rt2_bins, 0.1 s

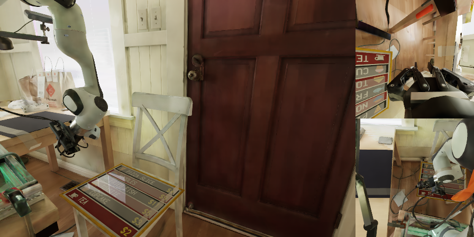R 274 200 -58, -31 67 -68, -11 68 72, 40. Camera -20 -708 325, 77 57 -29, 59 -81 -1

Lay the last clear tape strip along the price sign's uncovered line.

0 127 129 129 129 128 128 139
